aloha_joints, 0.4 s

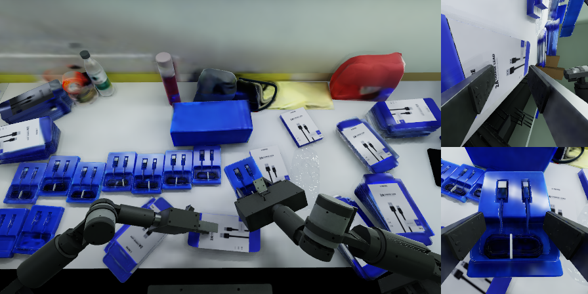R joints 157 -74 18 95 -144 76 51, 483 -142 116, 62 25 -75, 39 -92 1, 74. L joints -114 -87 141 -88 -62 59 -40, 376 -15 55, -6 -84 -53, -4 -53 84, 41. Camera 259 -46 800, 47 0 -89, -1 -100 0
[-1.995, -1.525, 2.468, -1.532, -1.078, 1.028, -0.698, 0.47, 2.738, -1.295, 0.312, 1.665, -2.518, 1.326, 0.890, 0.86]

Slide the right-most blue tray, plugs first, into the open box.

[-1.995, -1.525, 2.468, -1.532, -1.078, 1.028, -0.698, 0.47, 2.687, -1.114, 0.481, 1.679, -2.244, 1.186, 0.410, 0.94]
